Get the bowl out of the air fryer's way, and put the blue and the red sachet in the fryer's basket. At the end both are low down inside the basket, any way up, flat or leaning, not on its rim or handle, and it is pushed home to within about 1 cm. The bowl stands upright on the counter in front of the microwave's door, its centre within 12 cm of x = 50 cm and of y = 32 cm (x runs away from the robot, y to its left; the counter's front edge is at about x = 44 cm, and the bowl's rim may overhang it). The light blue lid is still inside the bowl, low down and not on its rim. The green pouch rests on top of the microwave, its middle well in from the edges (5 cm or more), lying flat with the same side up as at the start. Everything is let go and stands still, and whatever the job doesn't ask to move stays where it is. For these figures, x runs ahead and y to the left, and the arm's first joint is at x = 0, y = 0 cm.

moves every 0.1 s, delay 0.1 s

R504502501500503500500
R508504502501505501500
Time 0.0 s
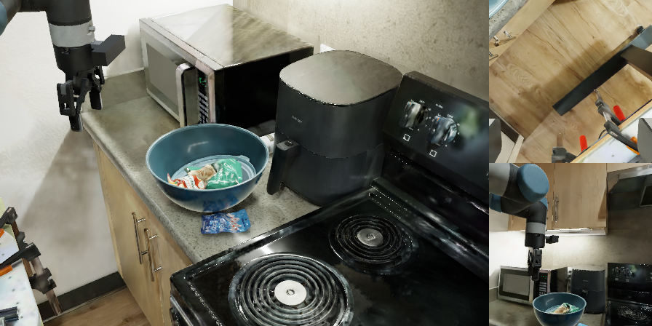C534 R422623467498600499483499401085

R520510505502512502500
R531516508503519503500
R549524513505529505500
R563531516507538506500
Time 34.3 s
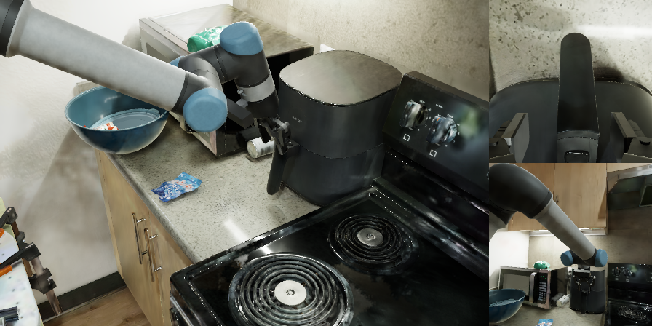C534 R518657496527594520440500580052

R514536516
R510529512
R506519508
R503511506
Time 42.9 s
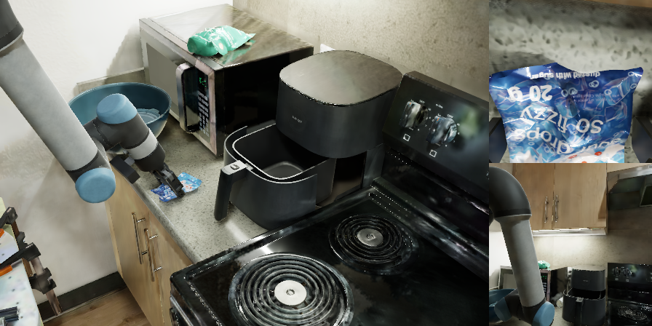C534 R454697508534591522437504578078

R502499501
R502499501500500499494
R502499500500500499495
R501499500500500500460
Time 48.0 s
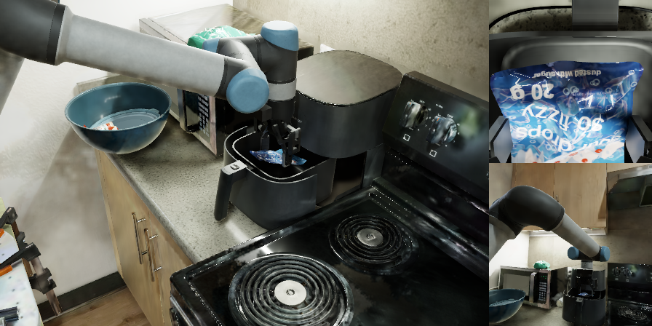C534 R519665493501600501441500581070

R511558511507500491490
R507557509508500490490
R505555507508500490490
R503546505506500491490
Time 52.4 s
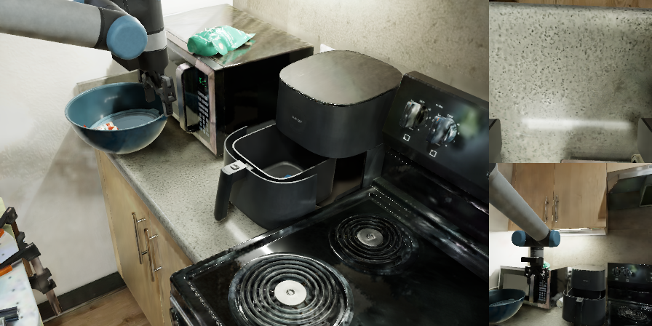C534 R442647525504600503441500581085

R411515564503501496500
R412516565503501496500
R416516563503501496500
R420517561503501496500
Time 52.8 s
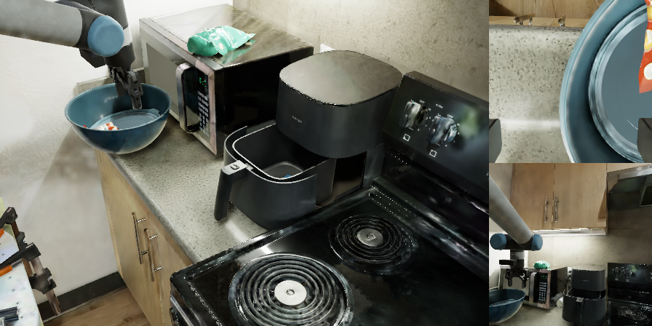C534 R424650539507600505442500581085

R430515553503500496500
R439513546502500497500
R453510535
R465507526
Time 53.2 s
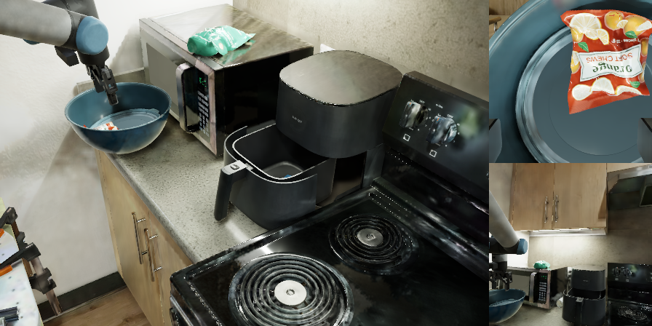C534 R405655553510599507442500582085

R478503517
R487501511
R493499507
R497498504
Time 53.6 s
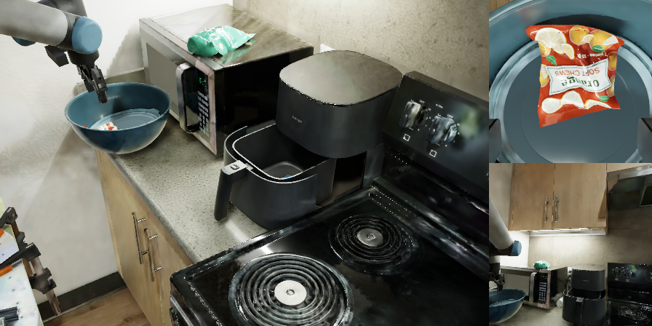C534 R400656556510599507442500582085

R498498503
R499497503
R500497503
R500498502
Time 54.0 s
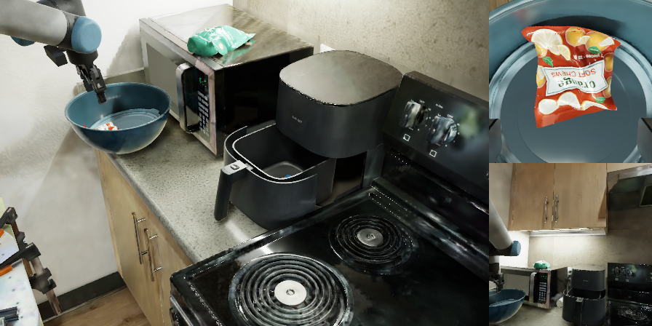C534 R399656557510599507442500582085

hold
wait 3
R500506500500500501500
R500512500499501503500
R500529500498501507500
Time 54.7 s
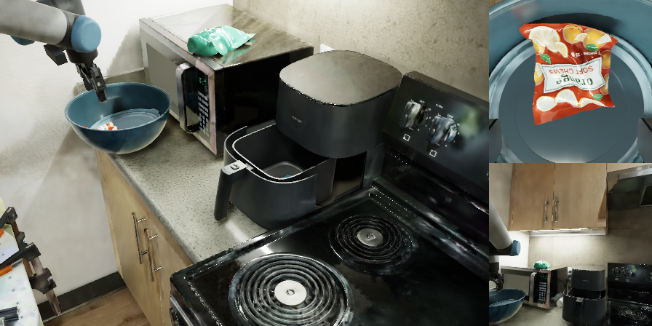C534 R399656558510599508442500582085

R500545500496502512500
R500556501495502515500
R500562501494502516500
R500557500495502514500
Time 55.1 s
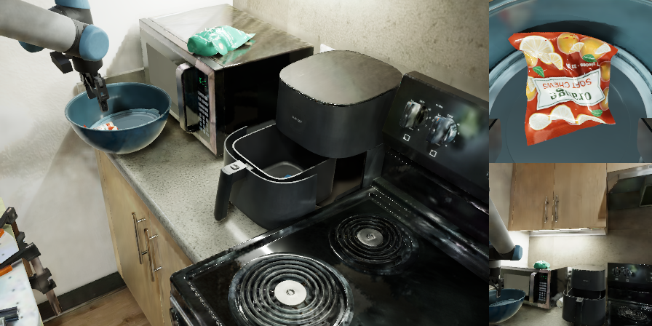C534 R399666558501600505443497582085

R500551500496502512500
R500544499498501508500
R500539499499501505500
R500536499499501503500
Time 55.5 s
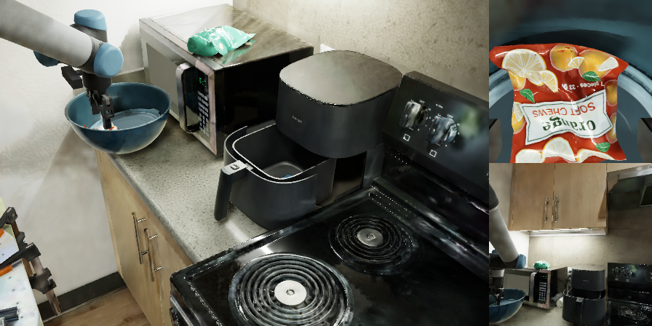C534 R399677559493600502445495583085

R500535498
R500531498
R500527497
R500520497
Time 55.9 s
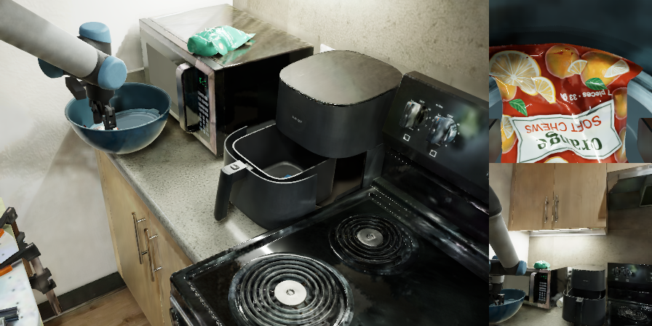C534 R399685559491600501445494583085

R500513497
R500508497
R500505497
R500503497500500501460
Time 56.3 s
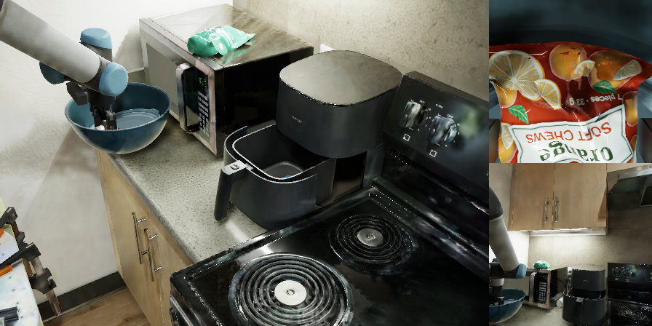C534 R399688559491600501445494583085

R500502497500500501460
R500502497500500500460
R500501498
R500495498500500500460
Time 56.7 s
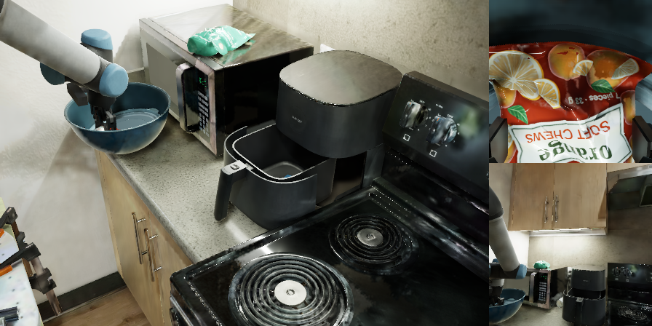C534 R399688559491600502445494583072

R500487498499500500460
R501469499499500500460
R501451500
R503434501
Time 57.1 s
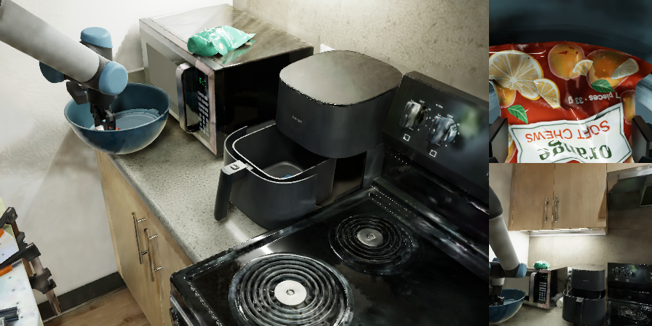C534 R399685558491600501445494583072

R503423502
R504425502
R503430502
R503444502
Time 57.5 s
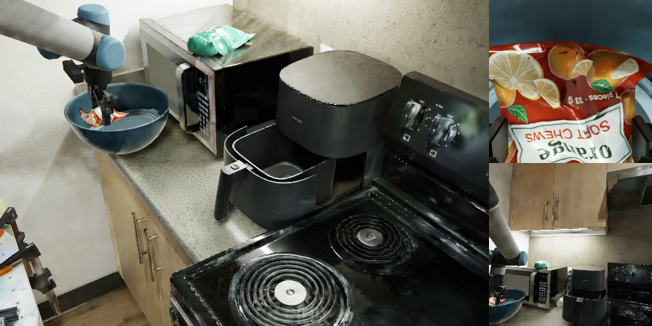C534 R399670558490600501445494584072

R502456502
R502470502
R502480501
R502487501
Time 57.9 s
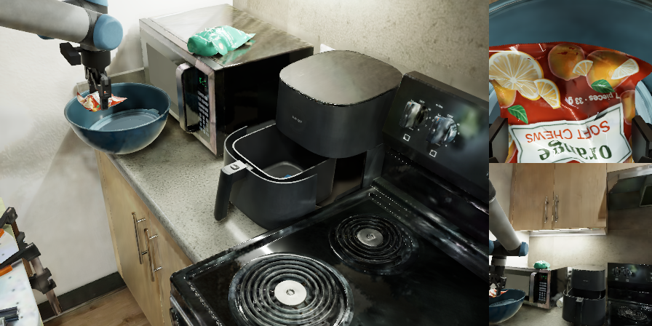C534 R399660559490600501445494584072

R502491501
R501493501
R501494501
R501495501
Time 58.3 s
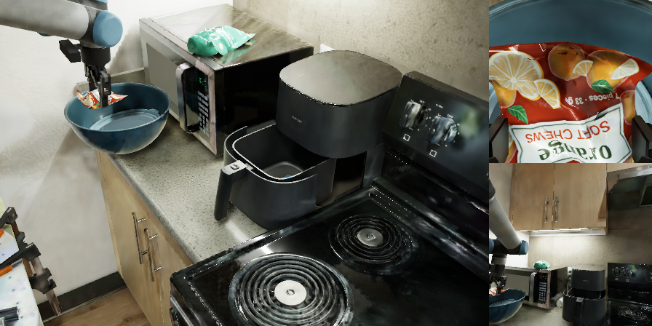C534 R400659559490600501445494584072

R501496501
R500498501
hold
hold
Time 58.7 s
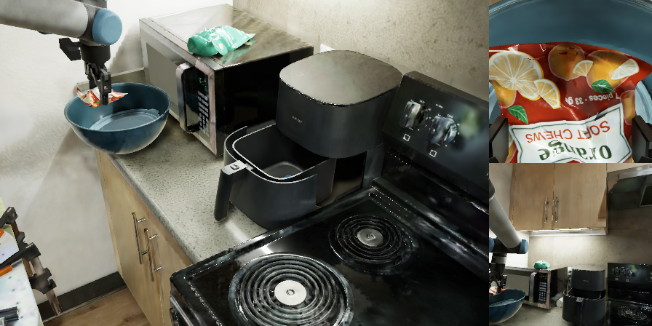C534 R400657559491600501445494583072

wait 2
R504499496
R509498492
R523492480500499499490
R535488468
R550483454499498497490
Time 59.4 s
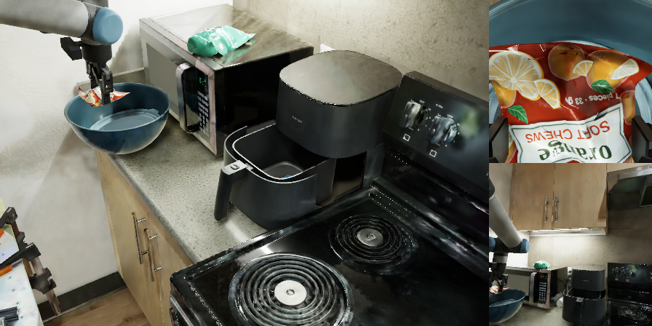C534 R403656557492600501445494583072

R561479444499498496490
R569476437499498496490
R574475433499498496490
R577476432499498496490
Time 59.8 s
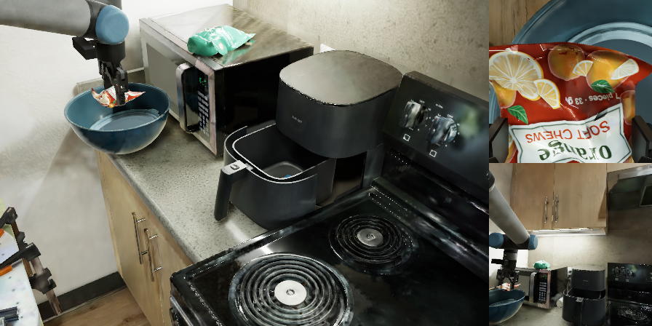C534 R416651546495600501443496582072

R580478432499498497490
R582481434499498498490
R585484436
R588487440498499499490
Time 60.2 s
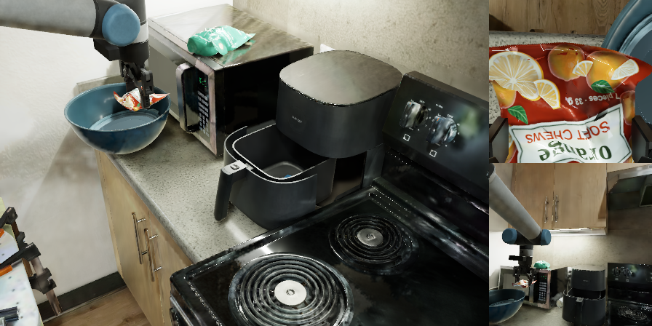C534 R438645528498600500442498581071

R591490442
R593495446498500501490
R595499448497500502490
R596502450497500503490
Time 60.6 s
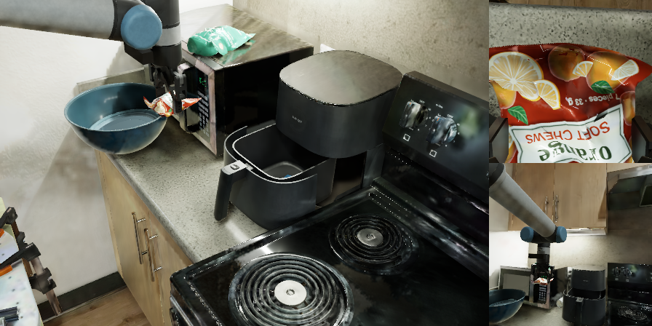C534 R460642515498600499441500581071

R596504451497500503490
R596505452498500504490
R595505453498500504490
R588508457498500504490
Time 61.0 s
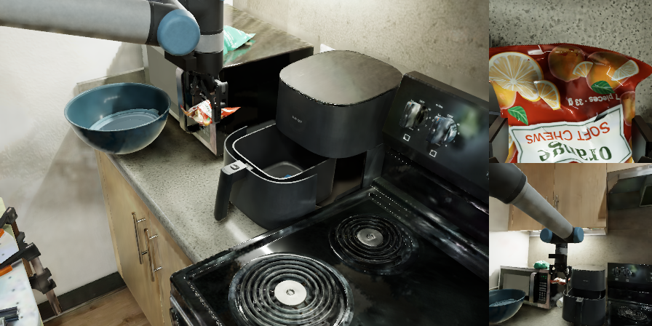C534 R480642505496600497441500581071

R581510461498500503490
R565524471
R551537480
R540548492
